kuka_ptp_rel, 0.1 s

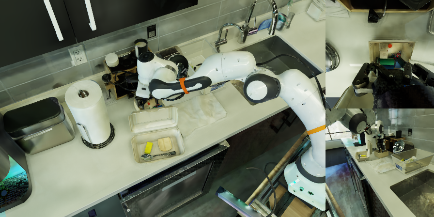R joints -1 67 35 -56 -36 114 -135, 744 230 48, -1 0 -100, -27 -96 0, 76. Camera 106 758 1164, 42 -41 -81, -70 -72 0

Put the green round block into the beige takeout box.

PTP_REL {A1 0.06, A2 0.32, A3 -0.10, A4 0.04, A5 -0.08, A6 0.28, A7 0.03}
